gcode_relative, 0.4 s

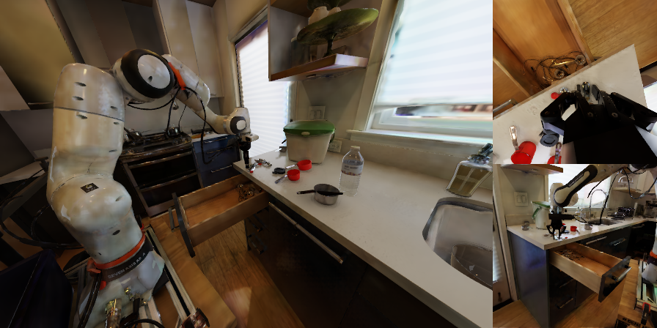R 635 85 12, 0 0 -100, 71 71 0, 34. Camera 73 -478 380, 64 65 -41, 68 -73 -9

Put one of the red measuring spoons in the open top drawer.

G91 G1 X-0.6 Y0.0 Z-0.2
